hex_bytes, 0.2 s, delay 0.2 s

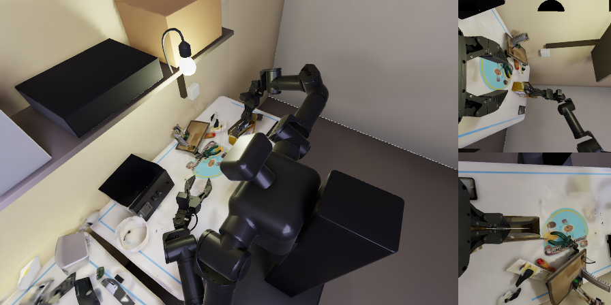R 91 996 985, -23 94 -25, -73 0 68, 2. L -135 942 554, 22 17 96, 97 0 -23, 65. Camera 1123, 0 80 60, 100 0 0

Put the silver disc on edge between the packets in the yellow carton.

7E87FE83D800800800FFF800800800800800800649
